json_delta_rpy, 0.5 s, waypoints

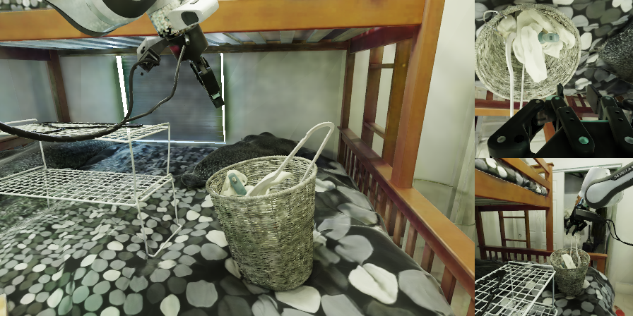R 589 97 455, 50 3 -87, 33 92 23, 36. Camera 219 -467 524, 58 76 -30, 79 -61 -1

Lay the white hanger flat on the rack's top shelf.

{"arm": {"position": {"x": 94.9, "y": -185.6, "z": -26.9}, "rotation": {"roll": -2.6, "pitch": -12.7, "yaw": 3.1}}}
